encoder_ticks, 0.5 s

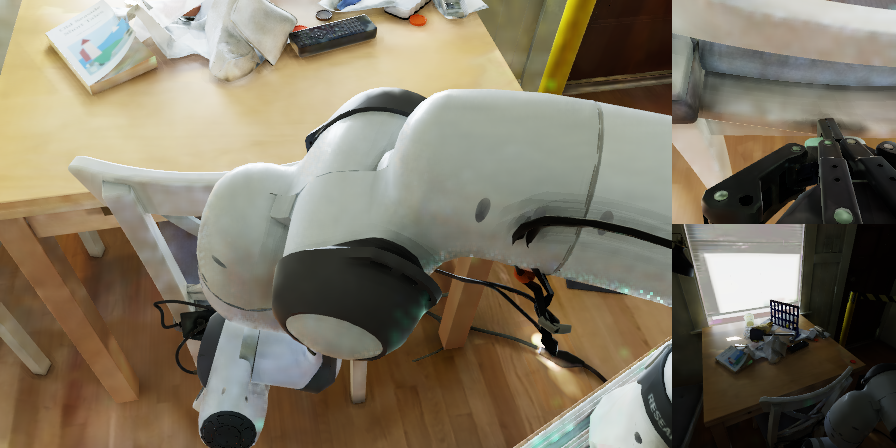R joints 43 88 -7 -80 -99 137 -20, 537 231 -286, 70 -38 -61, -41 -91 10, 0. Camera 8 388 651, 53 -34 -77, -54 -84 0
2537,3053,1971,1136,917,3610,1820,0

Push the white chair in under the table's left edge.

2500,3056,1948,1165,864,3638,1810,0
